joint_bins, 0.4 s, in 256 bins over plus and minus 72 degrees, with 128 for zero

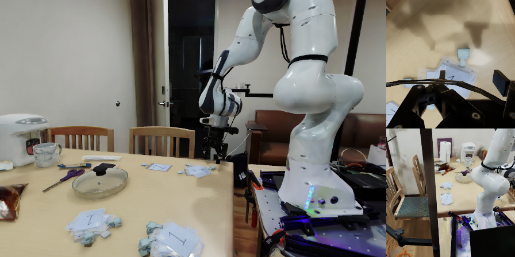R joints -66 16 21 -151 23 162 -118, 307 -273 52, 13 17 -98, -77 63 1, 75. Camera 257 609 417, 16 -96 -23, -99 -16 1

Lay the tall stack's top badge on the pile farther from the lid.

155 120 133 120 126 134 182 254
